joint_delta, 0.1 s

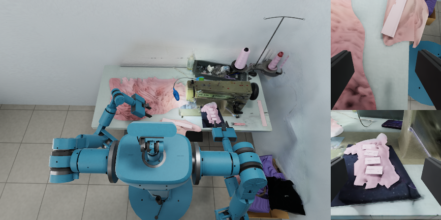R joints 68 -89 75 115 -31 -31 -152, 373 -419 95, 92 -1 -40, 0 -100 1, 72. L joints -111 -98 125 -109 -37 103 28, 432 78 128, -1 -62 -79, -99 -10 10, 60. Camera -191 -48 1340, 47 1 -88, 2 -100 0

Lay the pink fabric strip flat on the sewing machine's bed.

L479502537565445434573497
